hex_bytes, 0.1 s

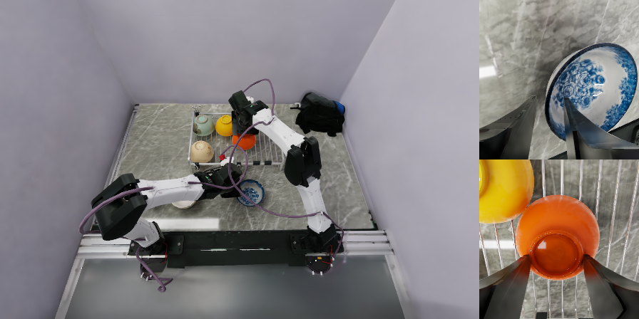R 36 743 585, -2 85 53, 100 -1 5, 61. L 3 804 323, 37 82 44, 92 -38 -7, 32. Camera 855, 2 86 51, 100 -2 0

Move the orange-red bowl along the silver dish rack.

7FF7FC7FA8008008008AE85683073B8117F38015FB
